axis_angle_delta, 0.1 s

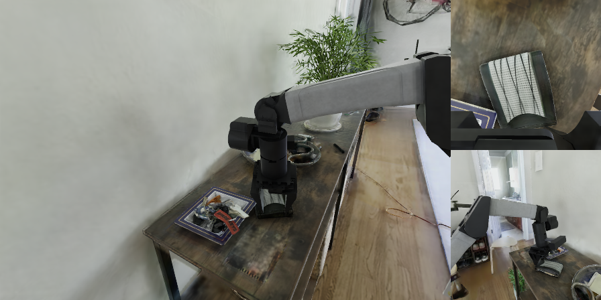R 460 40 27, 4 -22 -98, -94 -33 3, 51. Camera 299 437 393, 53 -73 -43, -83 -56 -7

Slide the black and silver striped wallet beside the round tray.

position: 0.4 -3.2 -0.6; rotation: -0.99 -0.13 0.00 4.7; gripper: 5.1
